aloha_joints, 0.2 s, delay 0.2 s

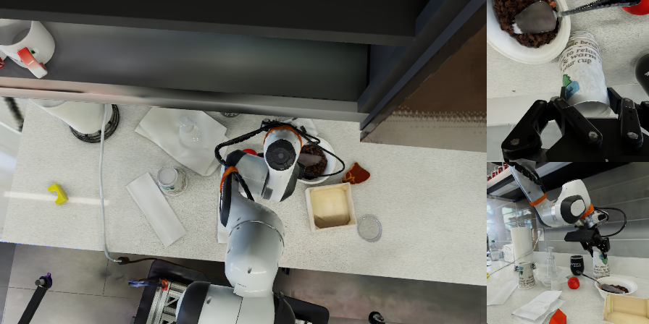R joints 0 5 0 -135 1 169 -1, 624 -2 149, 47 -1 -88, 0 100 -1, 63. Camera 232 20 1462, 19 5 -98, 27 -96 0
[0.000, 0.091, 0.000, -2.361, 0.015, 2.952, -0.023, 0.72]

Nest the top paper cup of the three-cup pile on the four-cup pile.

[-0.003, 0.138, 0.005, -2.354, 0.030, 3.003, -0.036, 0.72]
